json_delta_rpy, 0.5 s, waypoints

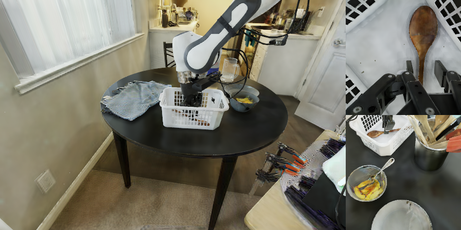R 521 176 30, -22 -10 -97, -21 98 -5, 37. Camera 67 640 449, 67 -50 -55, -59 -80 2

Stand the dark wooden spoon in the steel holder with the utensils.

{"arm": {"position": {"x": -0.2, "y": 0.2, "z": -9.4}, "rotation": {"roll": -1.1, "pitch": -0.6, "yaw": -1.5}}}
